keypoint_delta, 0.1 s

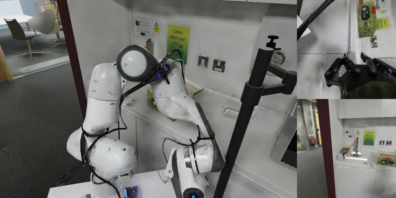R 210 718 687, 19 34 92, 23 -93 29, 55. Camera 717, 0 52 85, 100 0 0

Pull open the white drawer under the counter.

R512546469512507494518499496
